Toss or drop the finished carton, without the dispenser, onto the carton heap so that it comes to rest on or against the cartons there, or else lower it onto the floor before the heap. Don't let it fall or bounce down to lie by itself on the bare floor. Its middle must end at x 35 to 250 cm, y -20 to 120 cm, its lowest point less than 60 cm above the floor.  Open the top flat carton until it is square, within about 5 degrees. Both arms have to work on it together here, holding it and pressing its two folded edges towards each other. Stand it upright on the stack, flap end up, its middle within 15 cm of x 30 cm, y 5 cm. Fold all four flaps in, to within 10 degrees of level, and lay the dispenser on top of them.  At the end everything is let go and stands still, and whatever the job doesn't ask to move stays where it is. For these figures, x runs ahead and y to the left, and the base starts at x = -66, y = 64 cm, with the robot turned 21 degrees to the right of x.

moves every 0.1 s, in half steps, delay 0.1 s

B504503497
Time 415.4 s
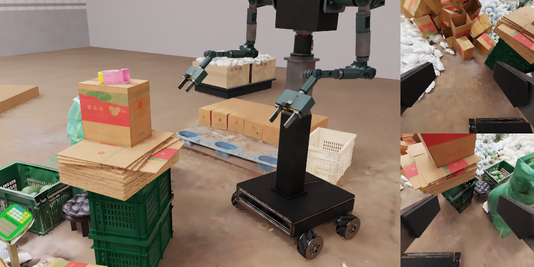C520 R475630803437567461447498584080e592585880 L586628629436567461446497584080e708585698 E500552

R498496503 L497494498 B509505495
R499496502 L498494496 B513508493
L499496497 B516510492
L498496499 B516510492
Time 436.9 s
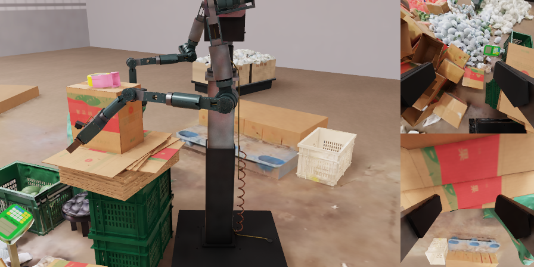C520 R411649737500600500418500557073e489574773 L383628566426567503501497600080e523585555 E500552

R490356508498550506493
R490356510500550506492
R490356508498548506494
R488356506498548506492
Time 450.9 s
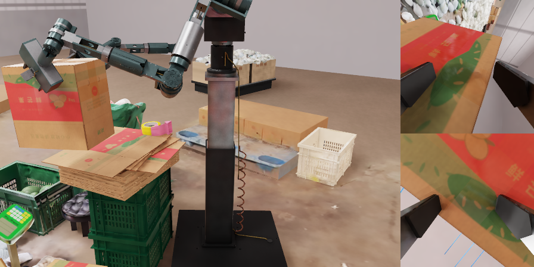C520 R374563614456528415578558479077e479558721 L358561556445544571449415514080e480554515 E500552

R513454532 L492430392
R515480560e491532572 L505466458
R509498542e485522560 L508496488
R500504514 L502498496
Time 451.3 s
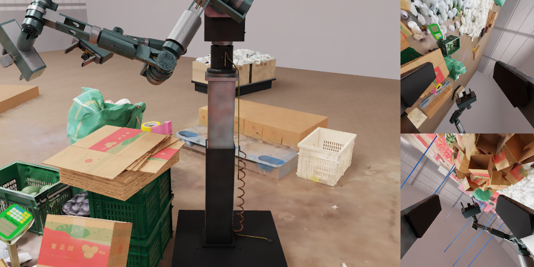C520 R376555619456528414578558479077e476559727 L357548536444544570449415513080e476543507 E500552

hold
Le496506508
Le496506508
hold
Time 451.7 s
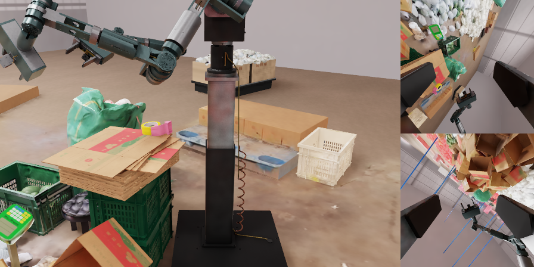C520 R376556620456528415578559479077e475560729 L358548535444544570449415513080e476543508 E500552

hold
hold
hold
hold
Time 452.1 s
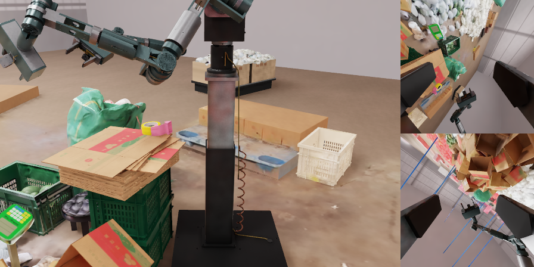C520 R376556620456528415578559479077e476561730 L358548536444544570449415513080e476544508 E500552

hold
R505518528502498504500 L500532520500502504495
R509534554504496510500 L501562538502504508495
R514560590504494518492 L503606564506506510490
R518580618506494524492e538556613 L501638580506506514491
R520584628506494526490e546552613 L506650588506506514487
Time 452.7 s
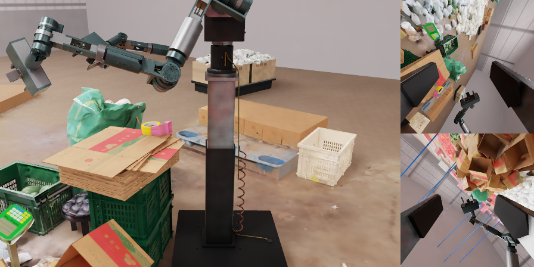C520 R379562633457525413571568484071e480567741 L357564545443538573457411513070e479553515 E500552

R520592634508492526491 L506648590508506514489
R520588630506494524489 L506650590508506514488
R518586628508494524491 L504646588506506514490
R518582620506496522493 L503634580506506512491
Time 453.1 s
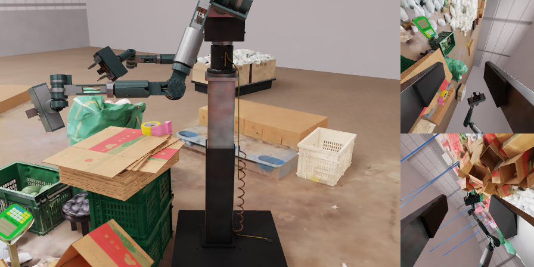C520 R384580661458520412557582492056e491576761 L358597564443528577469406511052e481565530 E500552

R516574612506498520495 L503620572506506510493e447490561
R514564596506504518500 L501596560506504508500
R512554582504508516500e552516509 L499572548506502506500
R513552578504508514500 L497564544504502506500
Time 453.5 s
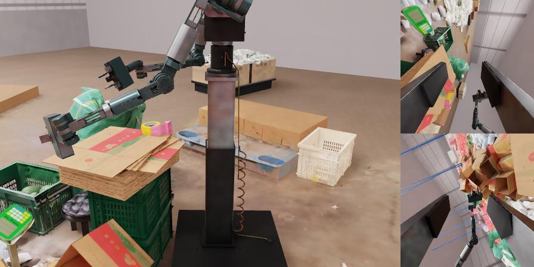C520 R387594684455517412543590495051e502581770 L360621579444520580477403509045e471564542 E500552

R513550574504508514500 L503564544502498504500
R509532542502504508500 L494536524504504506500
R509534544502504506500 L501548526504506506500e494546504
R509544566502506514500 L503564534498500506500
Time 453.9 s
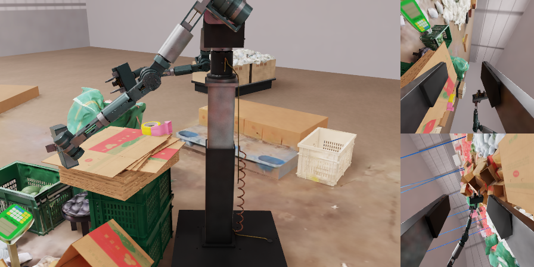C520 R389602696449514415535594495051e510589774 L359631586444516581481402507045e462563544 E500552

R507534544502504508500 L500546522504506504500
R509534544502504508500 L503546526502502504500
R507524534502502508500 L498538516504504504500
R507536544504504508500 L503544524502502504500
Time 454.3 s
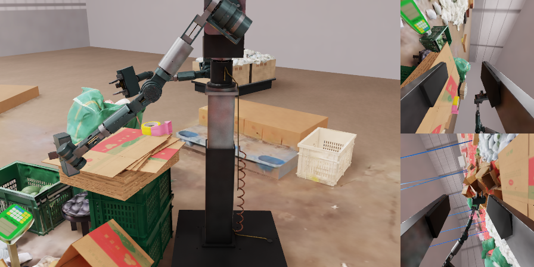C520 R391608706446511417527596495051e515600778 L359641591444514582485401506045e461573545 E500552

R505524532502504508500e516552506 L498536518502504506500
R507532544502504506500e520554504 L501544526506506506500
R511544566502506514500 L503562538500500504500
R507534542502504508500 L499546524504504504500
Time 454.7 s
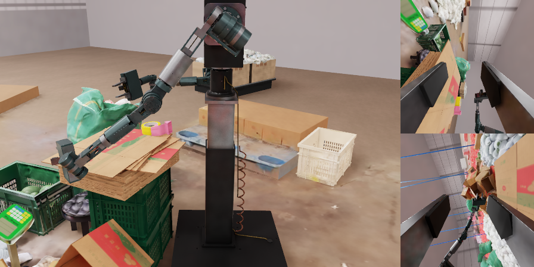C520 R392613715443508418520598496051e519610780 L359649596445511583489401505045e461583547 E500552

R507534544502504508500 L502546524502502504500
R505522534502504508500 L498536518504506506500
R505534544502506506500 L501542526502502504500
R507524532502502508500 L498538518504504504500
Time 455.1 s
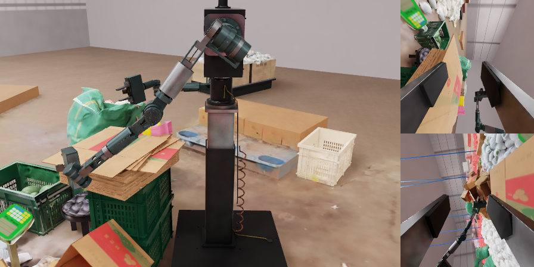C520 R394619725440506420514599497051e523619783 L360658601446508584491400504045e461594549 E500552

R507532544502504508500 L502544524502502504500
R507524534502504506500 L498536518502504506500
R505534544502504508500 L503542526502502504500
R507526532502502508500 L498536518502502504500
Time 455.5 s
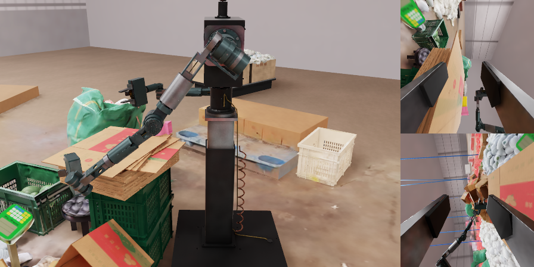C520 R395624733438503422508600498051e526629786 L360666606447505585495400503045e461604551 E500552

R505532546502506508500 L502544524502502504500
R507524532502504508500 L500536518502502504500
R507534544502504508500 L501544526504506506500
R507524532502502506500 L498536518
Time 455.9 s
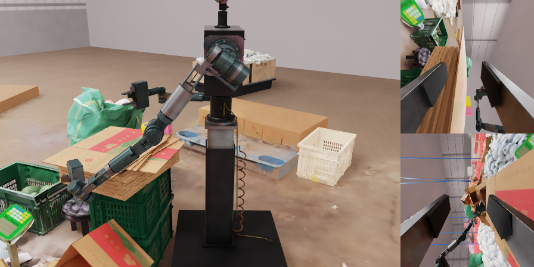C520 R396629740435500424502600499051e528638788 L360674610448503585498400502045e460613553 E500552

R500512512 L500514508
Re500498488 L498504502e502498502
Re500490486 Le504490502
Re500486490 Le506490500
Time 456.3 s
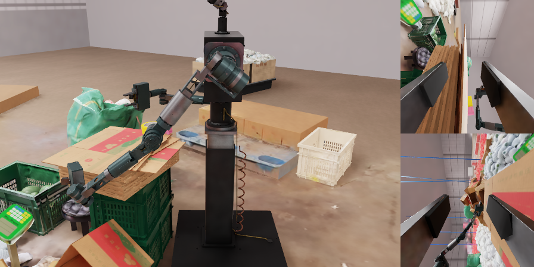C520 R397632744435501424501600500051e528643789 L360676612449501586499400501045e459618553 E500552

Re502484492 Le508490500
Re502484492 Le510492502
Re502484492 Le510492502
Re502484492 Le508490500
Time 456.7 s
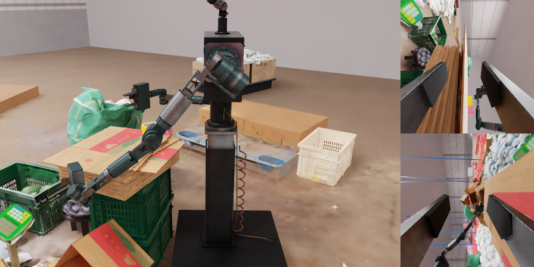C520 R397632744435501424501600500051e528643789 L360676612449501586499400501045e459618553 E500552

Re502484492 Le508490500
Re502484494 Le510492502
Re502482494 Le510492502
Re502484494 Le508492500
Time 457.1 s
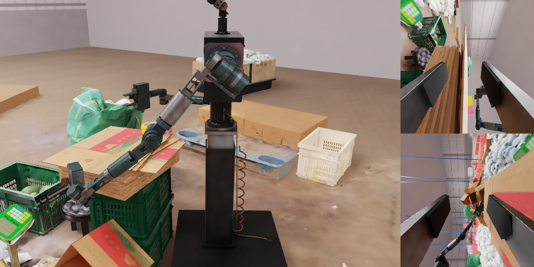C520 R397632744435501424501600500051e528643788 L360676612449501586499400501045e459618553 E500552

Re502484494 Le508492500
Re502484494 Le510492502
Re502484494 Le510492502
Re502484494 Le508492500
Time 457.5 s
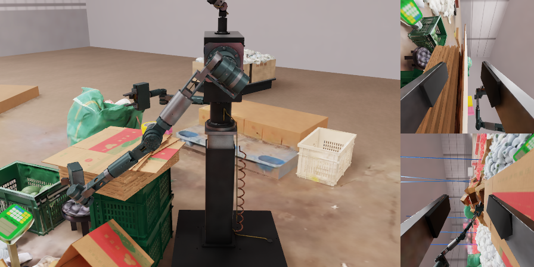C520 R397632744435501424501600500051e528643788 L360676612449501586499400501045e459618553 E500552

Re502484494 Le508492500
Re502484494 Le510492502
Re502484494 Le508492502
Re502484494 Le508490500
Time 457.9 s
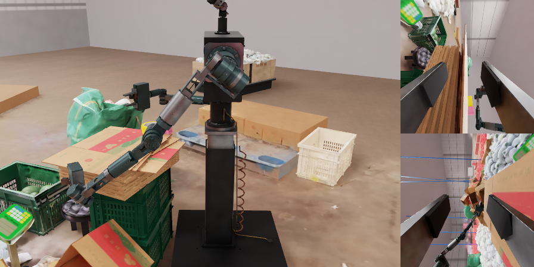C520 R397632744435501424501600500051e528643788 L360676612449501586499400501045e459618553 E500552

Re502484494 Le510492500
Re502484494 Le510492502
Re502484494 Le508492500
Re502484494 Le508492500
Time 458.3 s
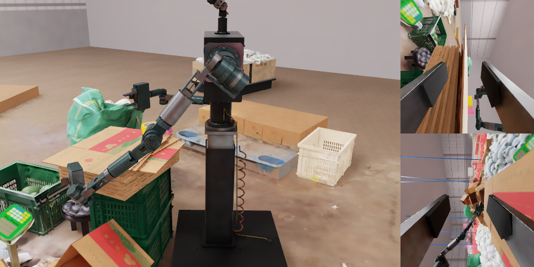C520 R397632744435501424501600500051e528643788 L360676612449501586499400501045e459618553 E500552

Re502484494 Le510492502
Re502484494 Le510492502
Re502484494 Le508492500
Re502484494 Le508492500
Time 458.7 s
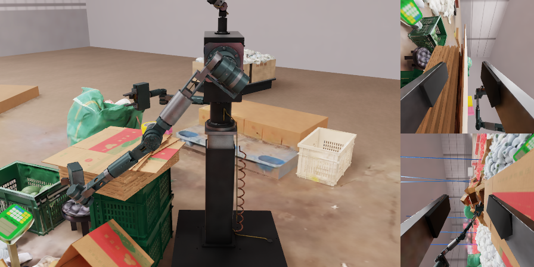C520 R397632744435501424501600500051e528643788 L360676612449501586499400501045e459618553 E500552

Re502484494 Le510492502
Re502484494 Le508492502
Re502484494 Le508492500
Re502484494 Le510492500
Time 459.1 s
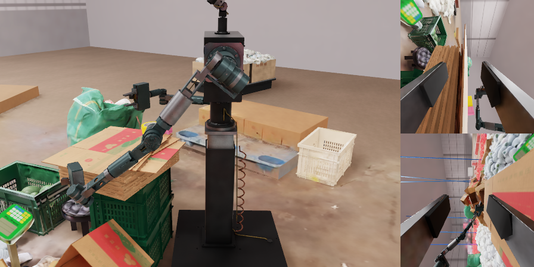C520 R397632744435501424501600500051e528643788 L360676612449501586499400501045e459618553 E500552

Re502484494 Le508492500
Re502484494 Le508492502
L510502522500500500495
L521500546500498500495
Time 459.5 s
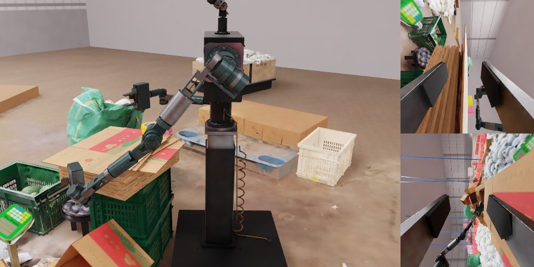C520 R397632744435501424501600500051e528643788 L360676612449501586500400501044e458617554 E500552

L523498546500500500494
Re502472486 L511490536502500498495e552530523
R500504500e502474486 L506496520500500500461e570556519
Re500482492 L492500498502494500462e560556509
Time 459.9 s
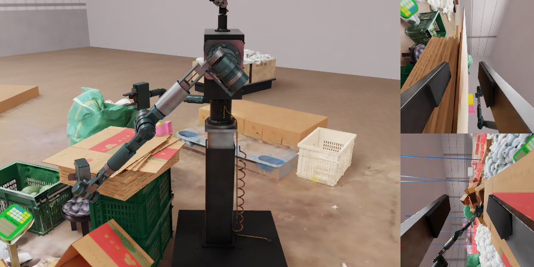C520 R397631744435501424500600501051e528640787 L363675619449501586500400501026e455610557 E500552

L518506520498506500485
R500510500 L504502504
R500510500
R500508500
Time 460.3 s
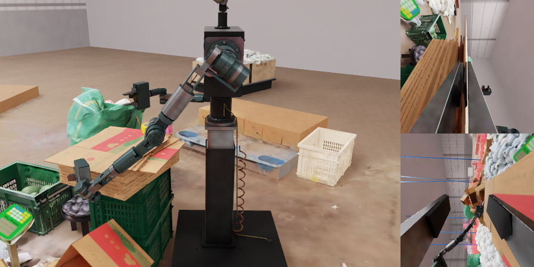C520 R397631744435501424501600500051e528638786 L364676620449501586499400501003e461615559 E500552

R500504500
hold
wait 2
L496482490
L492464482
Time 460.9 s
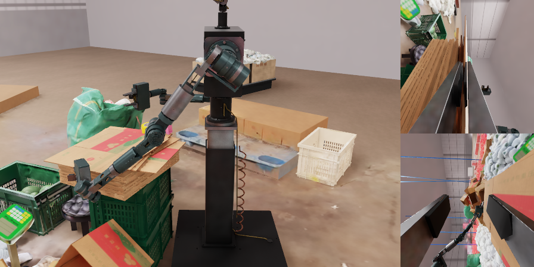C520 R397632744435501424501600500051e528638786 L364676620449501586499400501003e460613558 E500552

L492436484
L494418488
R500506500e500482488 L496384496e679640535
R500508500e500482488 L492374498e757736551
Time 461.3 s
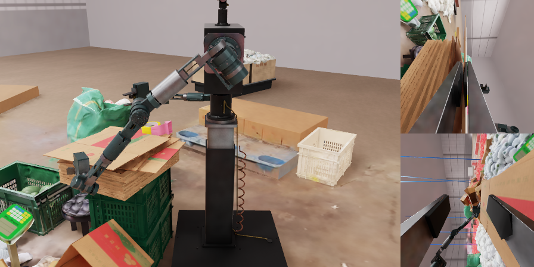C520 R397631744435501424501600500051e528634785 L365666617450504587499400504003e449594552 E500552

R506502496 L480348504506498504497e782790578
R512504490e514510496 L470322513508500508497e785822611
R520508484e522530495 L456302507508498514497e775844648
R528510479e530550497 L444298489502494518497e756854680
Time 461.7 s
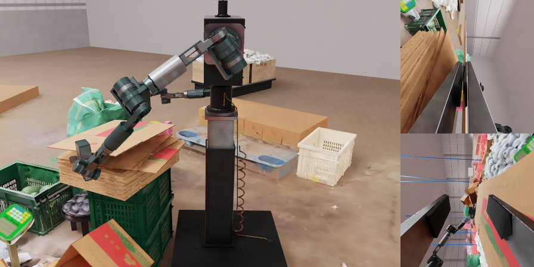C520 R398630743434500425500600501051e530627782 L370653620452506588492400502003e454583535 E500552

R522508484e528568503 L429314468498490520497e729854709
R516510488e522584507 L423340448497486522498e695844734
R510512494e516590512 L430398426490484518497e664818746
R504516498e508584514 L430424416492480512497e628774749
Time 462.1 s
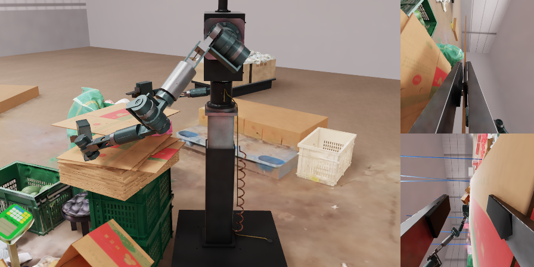C520 R402629740434500424500600500051e533624780 L371633629458500591496400498003e470596530 E500552

R502518498e504568510 L438454405490476506497e597716730
R502518500e502550506 L444484393490472496497e568648689
R502516500e502530502 L460516395490472488497e549588625
R500514500 L476516429496480490497e525532553
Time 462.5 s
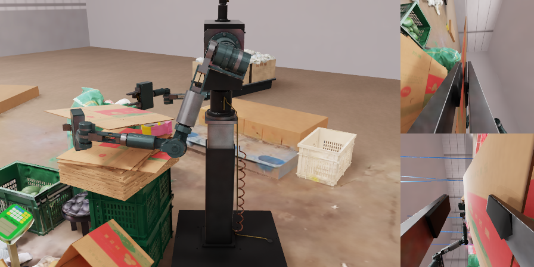C520 R402631739434500425501600500051e534632781 L364624624454500589503400501004e482623553 E500552

L496502482504494496497
R500494500
R500496500
hold
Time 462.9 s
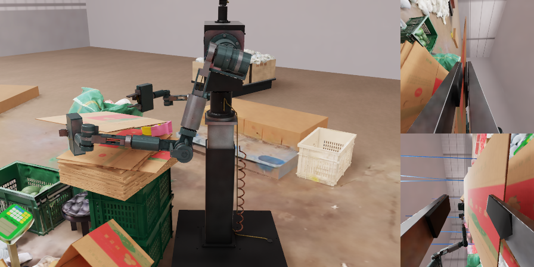C520 R402632739435501424501600500051e534633781 L363626618449501586501400502004e485627558 E500552

hold
hold
hold
hold
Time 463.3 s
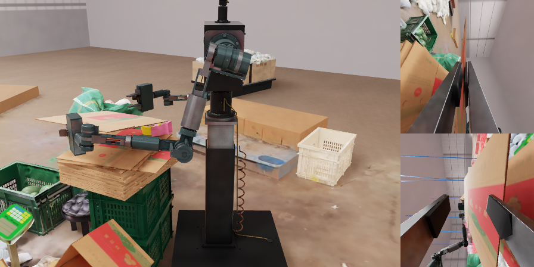C520 R402632739435500424501600500051e534633781 L363625617449501586500400502004e485627558 E500552

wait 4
R502526490
R504552478
R505560472
R505558474
R501548474498500500493
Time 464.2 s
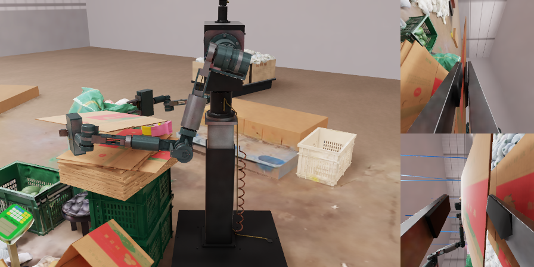C520 R403642735435500424500600500051e534634776 L362625617449501586500400502004e485627558 E500552

R497538472498500500493
R489522468500500500493
R485506466500500500495
R500500500500500500500
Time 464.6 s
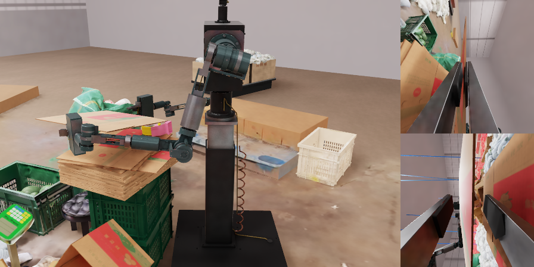C520 R403646731435499424499600499041e534635773 L362625618449501586500400501004e485627558 E500552

R500500500500500500500 B500500500
R498502510
R502500510
R502502504
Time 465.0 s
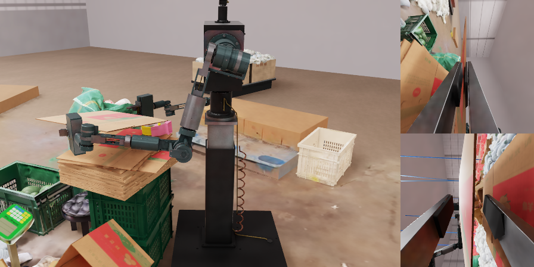C520 R403646733434499425499600500041e534635773 L362625619449501586500400501004e485627558 E500552

hold
hold
R498498486500500500483
R497494472500498498483
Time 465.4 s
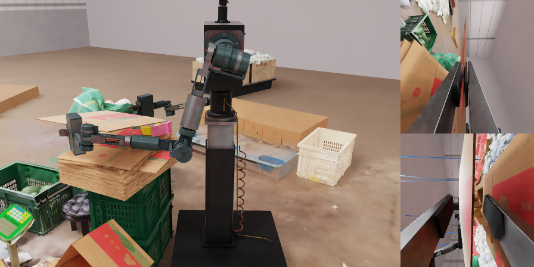C520 R403646733433499425499600500035e534635773 L362625619449501586500400501004e485627558 E500552

R497486470500498498511
R497480474500500500515
R500464486500500500496
R502448498500500500494
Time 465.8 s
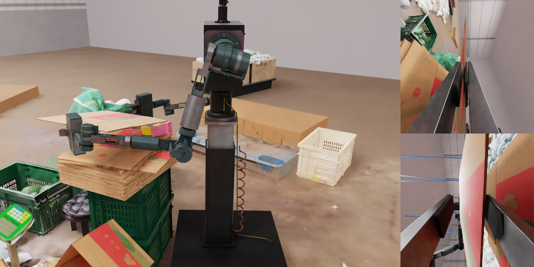C520 R402643728434500425500600500038e535635773 L362625618449501586499400501004e485627558 E500552

R504442504500500500491
R504442504500498500492
R502440504500498500488
R500440504502500502490
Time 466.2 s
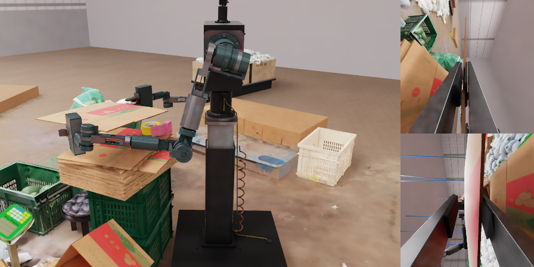C520 R403630728434500424501600499024e535634776 L362625618449501586499400501003e485627558 E500552

R502470502502500502479
R502500500500500500481
Re500502488
hold
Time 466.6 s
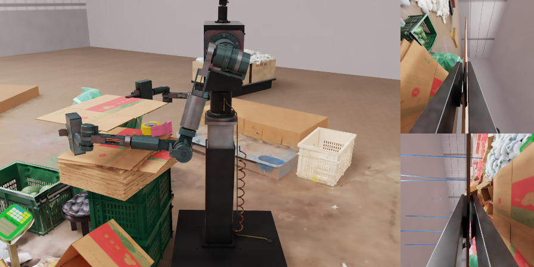C520 R403625729435500424501600500003e535634779 L362625618449501586499400500003e485627558 E500552

hold
hold
hold
L498500500500500500514
L500500500500500500510
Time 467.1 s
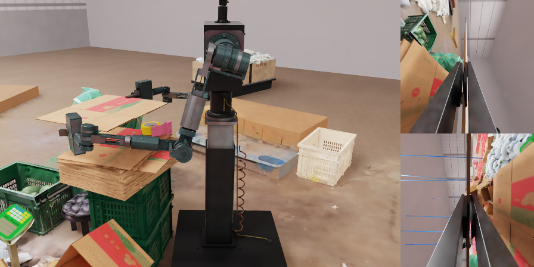C520 R403625729435500424500600500003e535634778 L362625618449501586499400501007e485627558 E500552

hold
hold
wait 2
L506502512
L511502524
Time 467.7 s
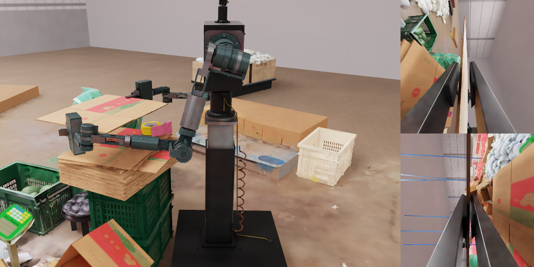C520 R403625729434501424500600501003e535634778 L362625619449501586500400501013e485627559 E500552

L508502516500500498487
L502498504500500498487
hold
hold
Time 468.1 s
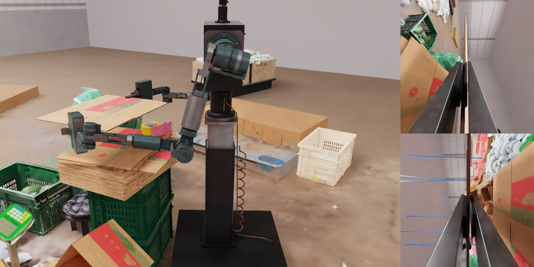C520 R403625729434500424501600500003e535634778 L363625621449501586499400501003e486627559 E500552

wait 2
R498502500496500492497 L502498500496500490497
R498506502492498482497 L504496500489500480497
R496508504487496472497 L508494500487498474497
R494508504485496470497 L510494500485496470497
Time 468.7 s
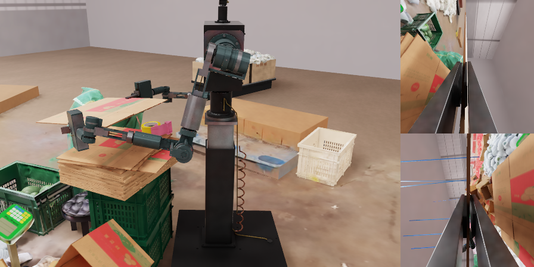C520 R403626729435503424511599495003e534633780 L364625621449511585488401506003e486627557 E500552

R492510508485494464497 L514492502483494466497
R492510510483492462497 L516490502483492464497
R490510512483490460497 L522490505483492460497
R488512514483488456497 L524490505481490456497e464476481
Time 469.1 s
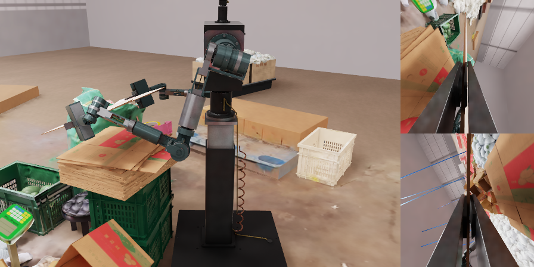C520 R401629731441511420539591484003e529631788 L367624621451535580461409516003e483625553 E500552

R488510516485488454497 L526490507483488456497e458472485
R490512518485486452497 L528488507483486456497
R489512520487486452497 L532490509485486454497
R487512520487484452497 L534492513487486454497
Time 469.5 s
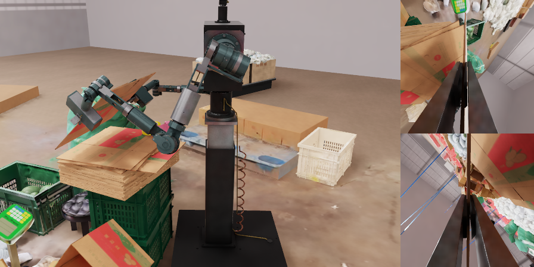C520 R400631734455519413570568479003e517626798 L374623622462562569429432521003e474619552 E500552

R489512520489484452497 L534494513489484454497
R487510520491484454497 L538496513491484454497
R489510520493484456497 L538498515493484456497
R488508518495486458497 L538502515493484458497e470474519
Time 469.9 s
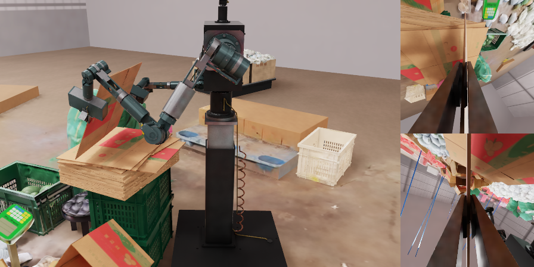C520 R398634738475524406592536485003e501619803 L383622625479578559408464516003e465613558 E500552

R490506516497486462497 L536502515495486462497e478480515
R492508514497486464497 L536504509497486466497
R492506512497488470497e438472482 L532504509499488470497
R492506510499492474497 L526504509499490476497
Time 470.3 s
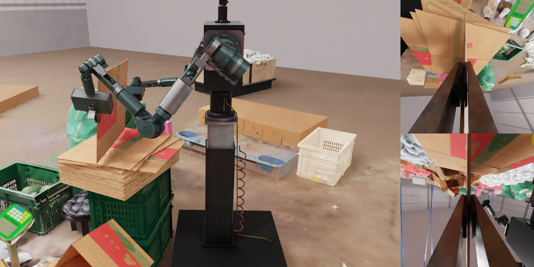C520 R397636742493526404600508495003e487612803 L392623628496584555400492506003e461609563 E500552

R494500504500496486497 L514502506500494488497
R496498500
R498500500
hold
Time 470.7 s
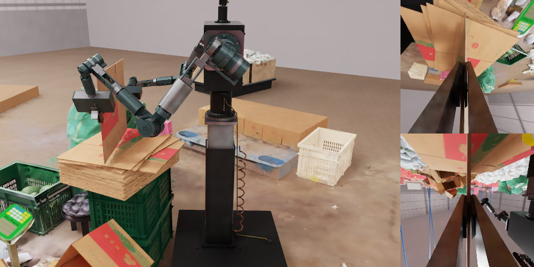C520 R396636743499526403600500499003e481610801 L394624628501584555400500502003e460609565 E500552

hold
R500502500500500500521 L500502500500500500521
R500502500500500500521 L500500500500500500521
R500500500500500498508 L500500500500500500508
hold
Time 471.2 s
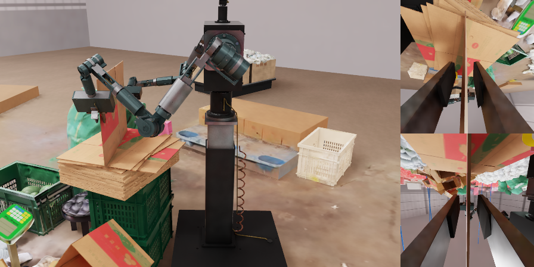C520 R396636743499526403600500499023e481609801 L394624628501584555400500502024e460609565 E500552

hold
hold
R500502500514500500500 L500510500
R500504500530500499500 L500522500498500500500
